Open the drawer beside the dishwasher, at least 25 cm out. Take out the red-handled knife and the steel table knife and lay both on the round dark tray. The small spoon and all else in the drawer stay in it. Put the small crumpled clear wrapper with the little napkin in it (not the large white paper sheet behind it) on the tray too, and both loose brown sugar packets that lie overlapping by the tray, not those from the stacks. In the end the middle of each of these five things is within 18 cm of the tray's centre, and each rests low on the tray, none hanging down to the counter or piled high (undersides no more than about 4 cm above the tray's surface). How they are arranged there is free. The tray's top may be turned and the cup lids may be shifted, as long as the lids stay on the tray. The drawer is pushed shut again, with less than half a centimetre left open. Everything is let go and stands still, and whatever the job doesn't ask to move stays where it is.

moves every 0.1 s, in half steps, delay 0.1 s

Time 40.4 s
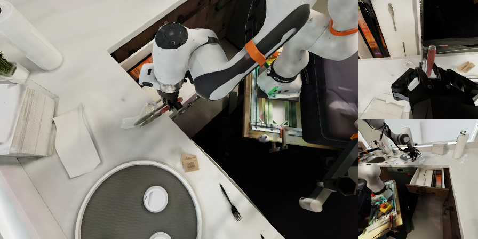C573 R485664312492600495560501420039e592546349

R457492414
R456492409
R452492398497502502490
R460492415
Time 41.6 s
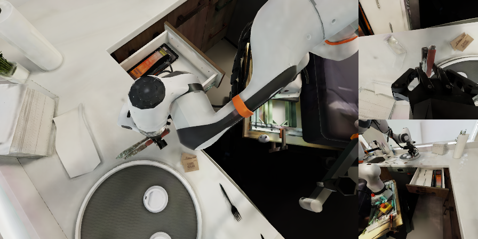C573 R472663278490599496558502418039e581558328

R457496411493502500490
R455498408495502499490
R451496396495502499490
R458496413493502500490
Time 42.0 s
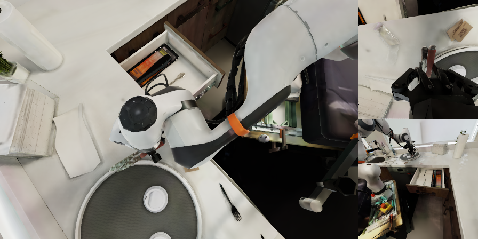C573 R468663269489599496557503418039e578562323

R458498408493502500490
R456500405492502498490
R454498394492502498490
R459498410492502498490
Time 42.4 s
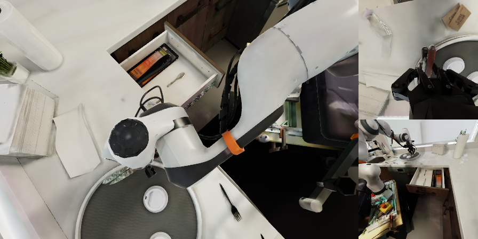C573 R464663258488599496556503417039e574569318

R458516413492502498490
R459530417492502498490
R461536421492500498490
R466530432492500498490
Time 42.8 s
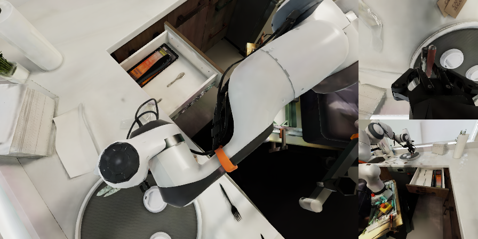C573 R459667247487599496554504416039e569579313

R473532448492500498490
R480528460491500496490
R487526471491500496490
R489522474491498496490
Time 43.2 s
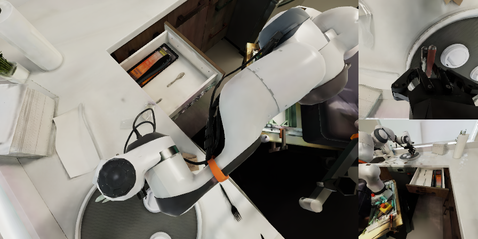C573 R457672243487599497554505416039e565586311

R491518477491498496490
R493510476489498497490
R493508476489498497490
R492510475489498497490
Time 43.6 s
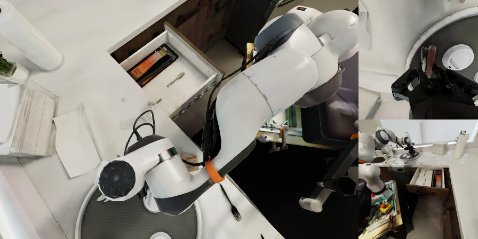C573 R457675244488599498554505416039e564588310

R492512475489498497490
R492512475489498497490
R492508475487500498490
R490502476487500498490
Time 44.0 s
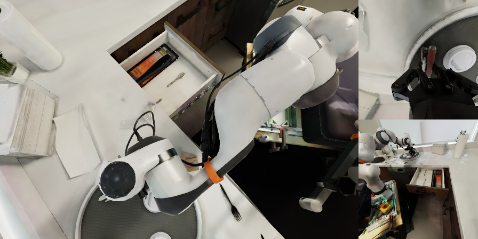C573 R457678244488599498554505416039e564589310

R489496474488498500490
R489494474488498500490
R489494474488498500490
R490496476488498500490
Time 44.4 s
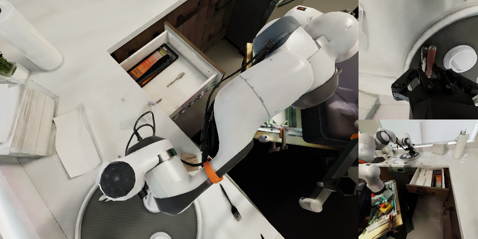C573 R457678243488599498554504416039e564590310

R490498480490498499490
R493500488493498500490
R496500493
R498500497
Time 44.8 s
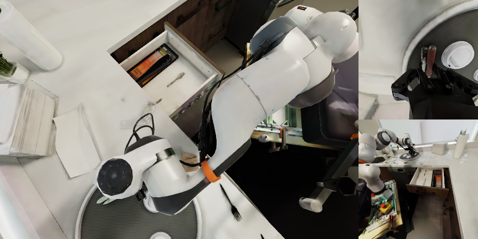C573 R456677241489599493553500415039e563591310

hold
hold
hold
hold
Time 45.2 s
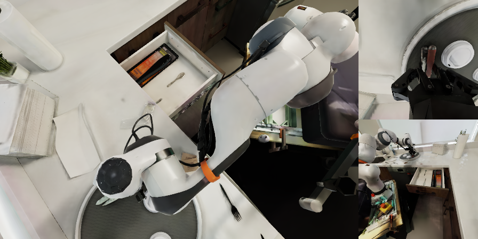C573 R456677240489599492555500416039e562591311

hold
R503500501500500500515
R503500501500500500515
R503500501500500500515
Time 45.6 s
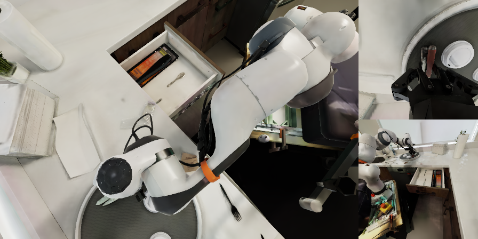C573 R456677240489599492555500416045e562591311

R503500501502500499509
hold
hold
hold
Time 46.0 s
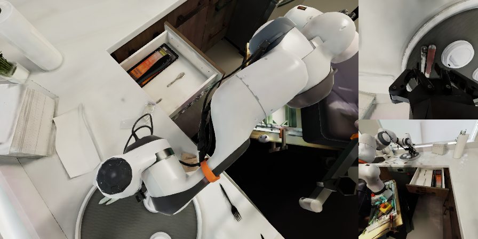C573 R456677240489599492555500416054e562591311

R504502502
R504502502
R504502502
R502502503
R503476505
R504450507
R514418531
R527394559
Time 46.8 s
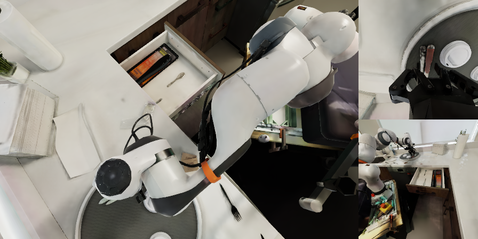C573 R456675240489599492555499417054e563589311

R539416586501502502495
R553448606502500499495
R561482615
R556500595
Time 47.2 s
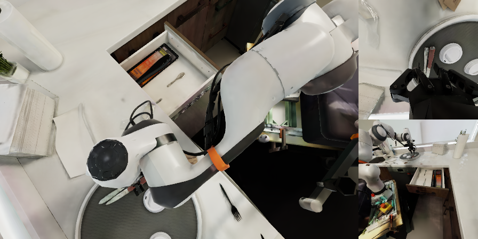C573 R458663248489599492554499416048e567579315

R556508595
R556508595
R558506603500500504500
R551502588
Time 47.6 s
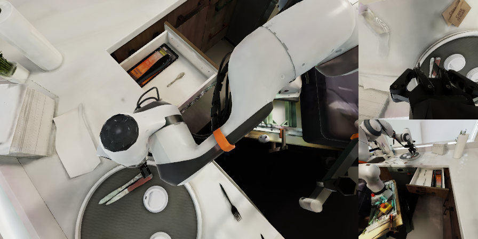C573 R462664260490599492554499416048e572569321

R555500590498498504493
R556500592498498504493
R557502601498498504495
R550500586
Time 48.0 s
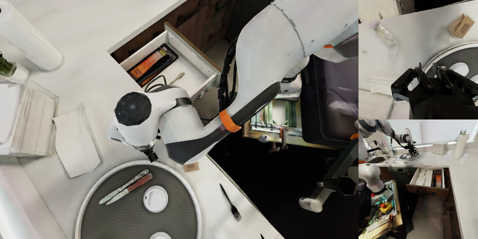C573 R467666272490599492554499416041e576562326

R550500586
R551500588499498505500
R552502597497498507500
R547500584496498505500
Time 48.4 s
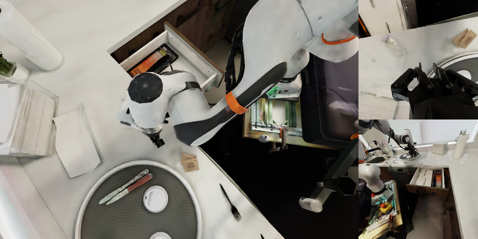C573 R472667283490599492554499416042e580556333

R549498587496496505493
R550498589498496504493
R552500597499498505495
R545498581499498505500
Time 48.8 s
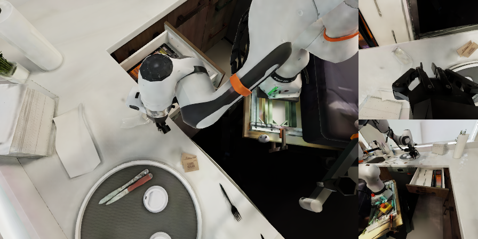C573 R476668295490599492554499416035e584552339

R547498581496498505500
R548498583496496505500
R550500594496496505500
R545500581497498507500
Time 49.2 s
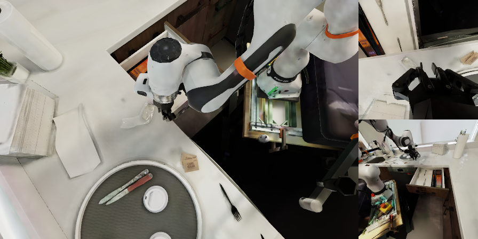C573 R481669306490599491554498416035e587548346

R545498581497498507493
R547498581497498507493
R550500589497496507494
R544500576497496507500
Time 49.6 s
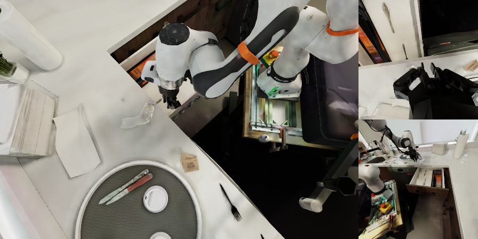C573 R485670318489599491554498416028e591546352

R547500577497498507500
R548500579497498507500
R550500586497498507500
R544498572496496505500
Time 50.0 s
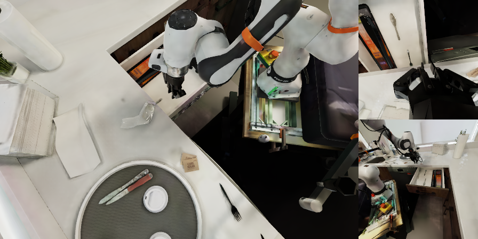C573 R490671330489599491553498415028e595544358

R545498573494496506493
R544498576495496508493
R548502586497498507495
R543500570497498507500
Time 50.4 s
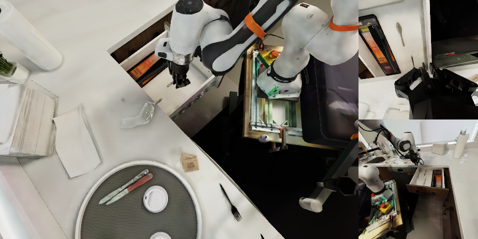C573 R495672343489599490554498416021e600543364

R543500570495498508500
R544500572495496508500
R547502581495496508500
R542500568497496507500
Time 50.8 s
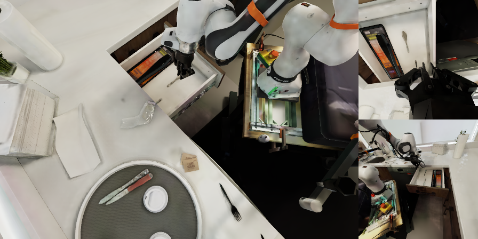C573 R499673353489599490554497416021e603542369

R542500568498498508494
R543500570498498508493
R545502578496498509495
R539502563495498508500
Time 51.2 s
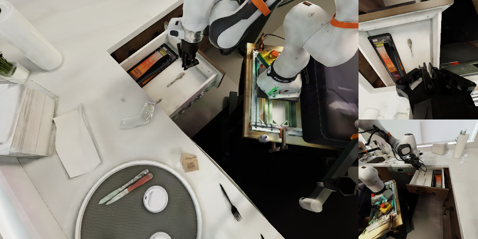C573 R504673365489599490553497416014e608542373

R540500565495496508500
R541502567498496508500
R544504576498496508500
R538502561497498507500
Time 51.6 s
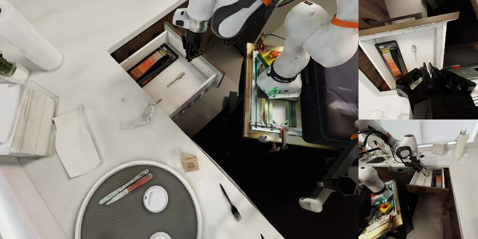C573 R509674377489599489554497416014e612542377

R539502563495498508493
R540502565497496507493
R543504574497496507495
R538502559497496507500
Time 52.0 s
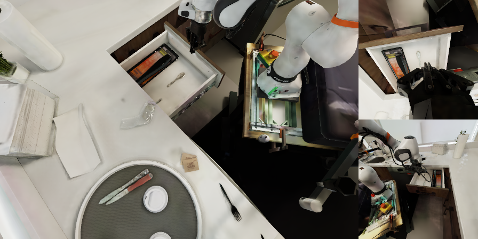C573 R513675388488599488553496416007e615542379

R539502560497496507500
R540504562497496507500
R544506572498496504500
R539504556
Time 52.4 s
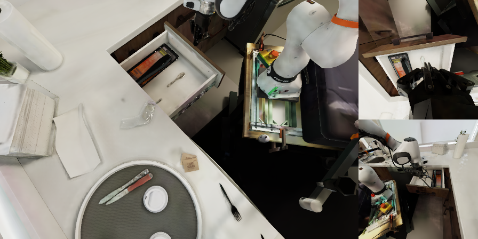C573 R517676400487598488554497416008e617543381

R537510557498498504492
R535518561498496504492
R537526571498496504494
R527524559
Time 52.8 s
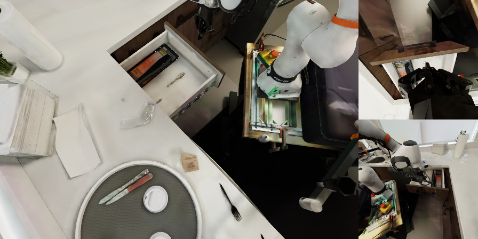C573 R524679411487598487554496416000e618543383

R513542548
R503562540
R502580541
R502568541507498500500
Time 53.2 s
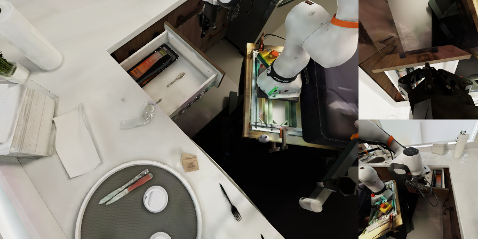C573 R527686416484597480554492416000e611544382

R498572543515498498500e441522550
R496584547518498496500e482540612
R501604537513498494500e512558678
R491610512505500497500e531564716
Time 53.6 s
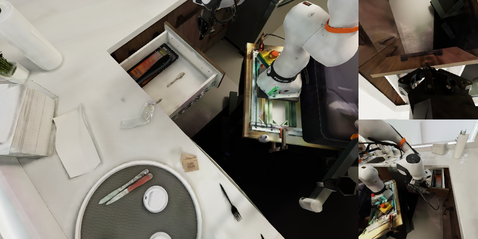C573 R526692420485598485555496417000e595545374

R476610496e543568739
R464594480e556562738
R450578465e565558730
R440560455497502507500e572552718
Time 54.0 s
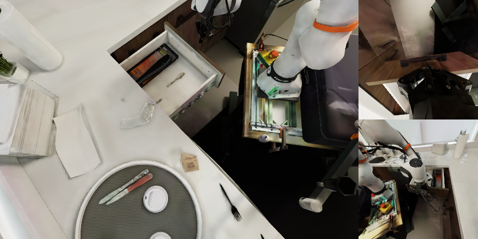C573 R526700420488598487556495417000e587548377

R431544448497502507500e575548703
R419526440495506510500e578546694
R403512433492510514500e577546680
R384498421489514521500e571548665
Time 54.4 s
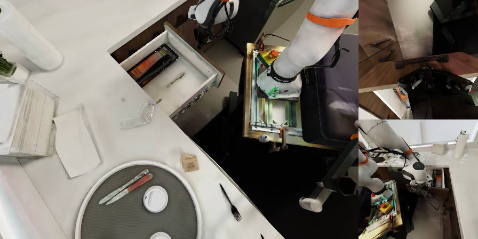C573 R524708416492599485557492418000e587551388

R369486412485518526500e560550651
R378478427486518527500e551542621
R388476435486516527500e534536587
R389478434485516526500
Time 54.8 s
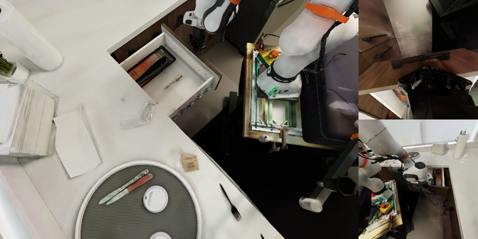C573 R517708409488598482554491416000e591555401

R397484432485514521500
R403490426485514518500
R420492439488512515500
R419492437488514515500
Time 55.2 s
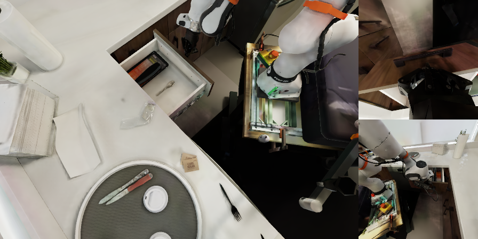C573 R505707401479595476551489415000e592559408

R416492432485514514500
R410492426483516515500
R418492435487514513500
R413490431485514514500
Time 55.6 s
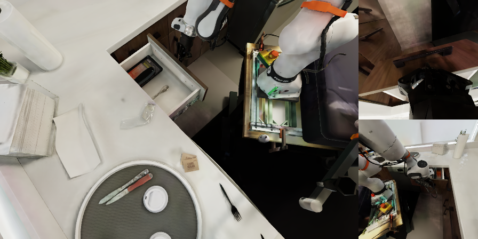C573 R496707393474592471548486413000e588563411

R411490428485514514500
R406490424483516515500
R418490435486514516500
R413490431486514516500
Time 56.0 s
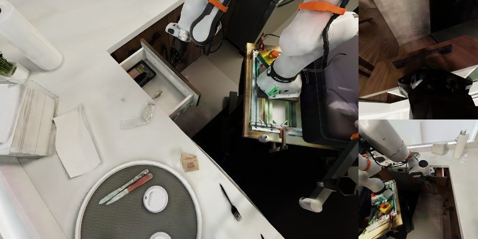C573 R486707383468588465544481412000e583569414

R412490429483516515500
R409490424483516515500
R420490434485514514500
R416488432487514513500
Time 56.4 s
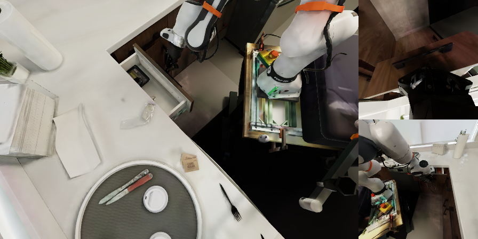C573 R478707376463585461542478412000e578574416

R415488430487512510500
R410488426489512509500
R421488436491510508500
R417490433495510508500
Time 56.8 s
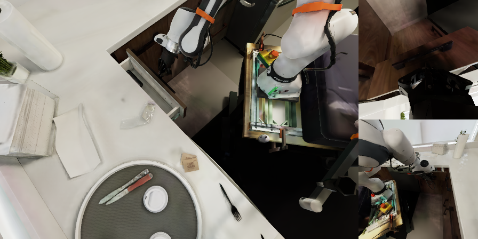C573 R467707366459580457540474412000e571579415

R417492433499508505500
R420494434500508504500
R433494447500506504500
R440494452499506503500
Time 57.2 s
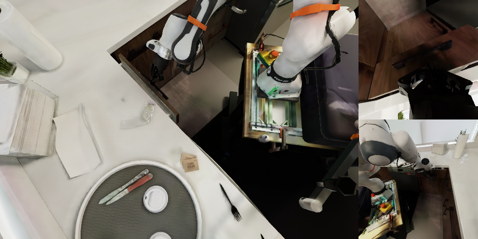C573 R459706359457580457539473412000e565582412

R447494460499506503500
R454496467501506502500
R464496475501506502500
R468496478
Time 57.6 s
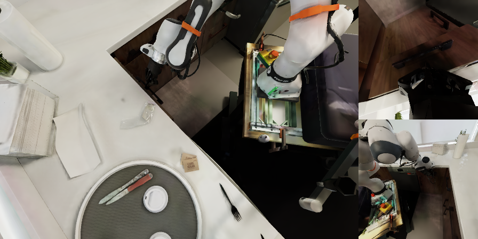C573 R453706353457579457539473412000e560583407

R471496480
R472496482
R476496484
R476496484
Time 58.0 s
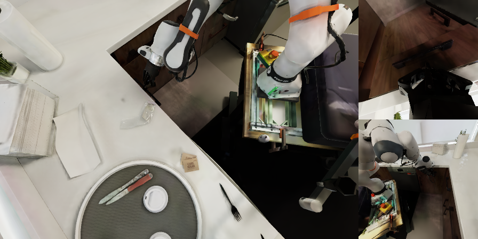C573 R450706351456579457539474412000e558584405

R475498482
R474498481
R477496481
R481496484
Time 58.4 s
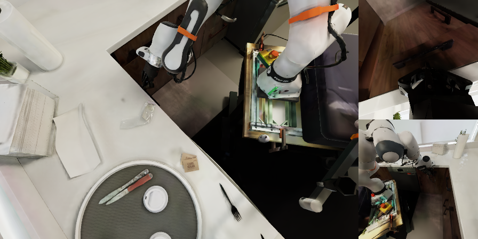C573 R449706349456579457539474412000e557585404

R485496488
R488496491
R489496493
R490496492
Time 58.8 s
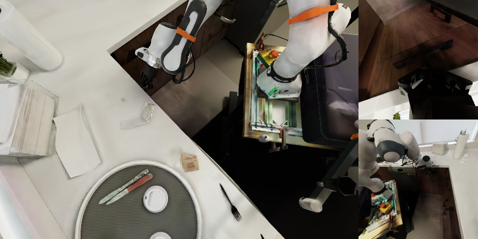C573 R448706349456579457538474412000e556585403

R490494492
R492494491
R492494491
R492492491
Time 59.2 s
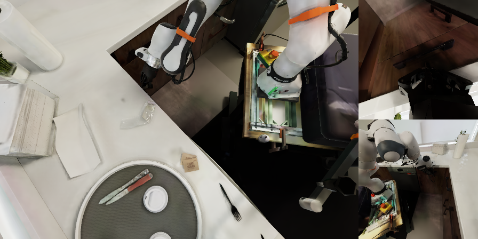C573 R448707349456579458538474411000e557584403

R492492491
R492492491
R492492491
R492492491
R507482503504494502500
R519470516507488503500
R543444525513474502500
R566418535517462501500
R585392516522454498500
R599378498527450498500
R603368472529448498500
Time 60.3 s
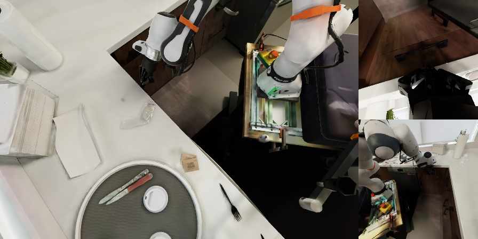C573 R450696351461580455550478416000e563577404

R607372460533446496500
R605390457536446497500
R602406459536448497500
R586434457536450497514
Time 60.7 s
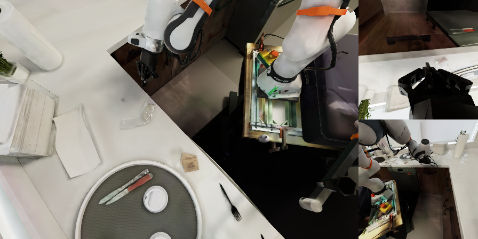C573 R458674340471584454569485429000e573563398

R573456455534454498513
R558478465529462498511
R542492461528464499521
R530500453526464500519
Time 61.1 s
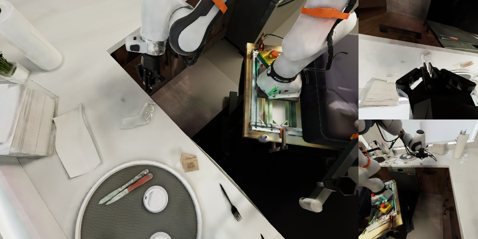C573 R465664329480589459582492443015e578555389

R520502448523464500517
R512506469519474500507
R507508481518478498514
R505512490516482500514
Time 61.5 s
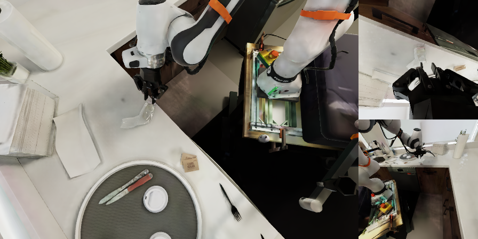C573 R468663317485592463590497456034e576555384

R504512491515484498511
R505512490513486499500
R505514492512488497500
R504514500511492498500
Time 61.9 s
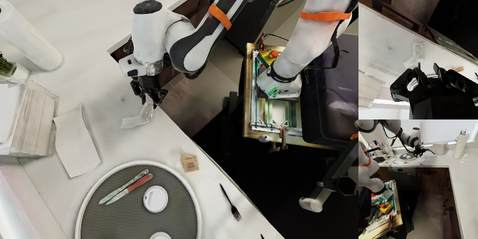C573 R467663312488593466593499463047e574555381

R505514504508492498505
R503514505508494498505
R505516504508492498500
R505516504508492498500
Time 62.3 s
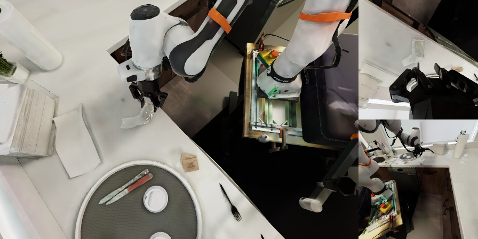C573 R467663309489594468594500466052e572556380

R505516509508494498500
R504514514508496498500
R505514520508498498500
R506514522506500499500
